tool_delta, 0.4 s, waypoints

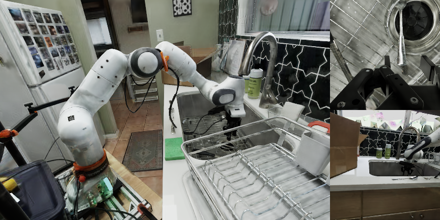R 311 573 754, 0 100 1, 78 0 63, 50. Camera 683, -5 44 90, 99 11 0

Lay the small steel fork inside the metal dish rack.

R476506530500500501492
